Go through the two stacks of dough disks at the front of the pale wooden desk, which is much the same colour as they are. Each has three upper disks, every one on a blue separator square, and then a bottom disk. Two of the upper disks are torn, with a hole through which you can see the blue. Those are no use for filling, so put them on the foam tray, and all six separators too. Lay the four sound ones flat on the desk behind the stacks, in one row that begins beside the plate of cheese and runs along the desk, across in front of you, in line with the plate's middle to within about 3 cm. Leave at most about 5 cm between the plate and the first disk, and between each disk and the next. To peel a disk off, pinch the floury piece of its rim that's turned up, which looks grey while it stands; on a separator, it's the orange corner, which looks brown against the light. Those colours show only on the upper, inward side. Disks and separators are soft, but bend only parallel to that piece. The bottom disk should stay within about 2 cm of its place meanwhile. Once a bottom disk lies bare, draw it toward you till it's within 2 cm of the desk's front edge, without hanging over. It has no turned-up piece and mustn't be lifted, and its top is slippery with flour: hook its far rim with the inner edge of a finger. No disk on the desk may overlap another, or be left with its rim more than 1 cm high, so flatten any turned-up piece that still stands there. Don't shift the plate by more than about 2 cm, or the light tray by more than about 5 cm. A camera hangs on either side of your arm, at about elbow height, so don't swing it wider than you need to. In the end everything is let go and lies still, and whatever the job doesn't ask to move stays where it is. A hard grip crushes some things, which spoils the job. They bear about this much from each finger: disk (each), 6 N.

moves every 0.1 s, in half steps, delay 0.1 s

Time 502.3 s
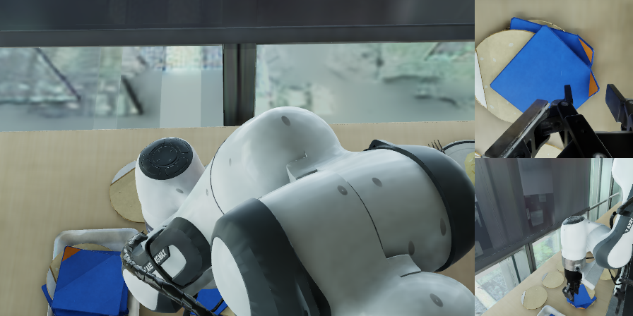C557 R476791379500600499400500497040e520637319

R488538516
R489536514
R489538514
R490540513
R490536513
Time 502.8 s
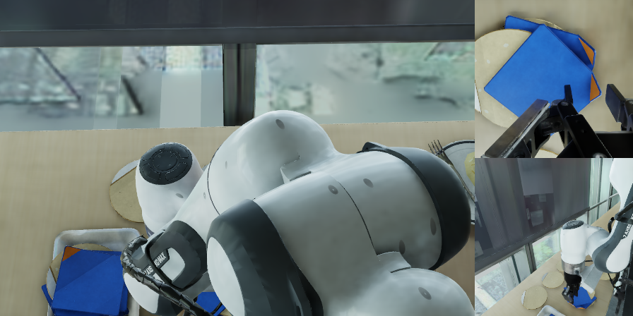C557 R476794379500600500400500497040e519640321

R490530513
R490524513
R490520513
R490520513
R493518509
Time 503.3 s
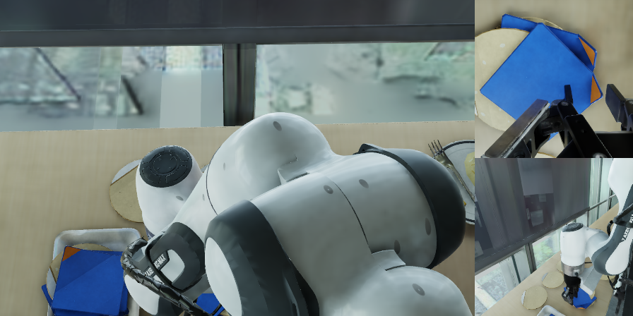C557 R476796380500600500400500497040e519641322

R495516506
R498510503
R499502502
hold
R500494497
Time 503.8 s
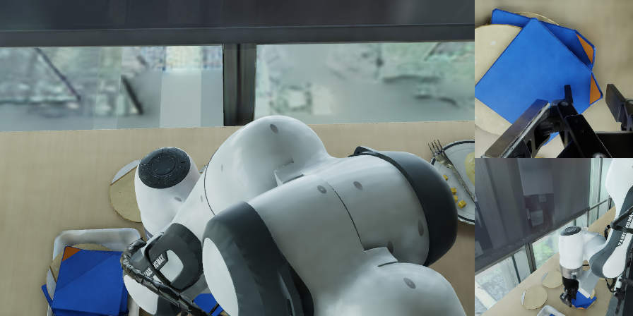C557 R475799381500600500400500498040e518644323

R500494497
R501494496
R501494496
R501494496
R501494496
R501494496
R501494496
R501494496
R501496496
R502496494
R502498494
R502498494
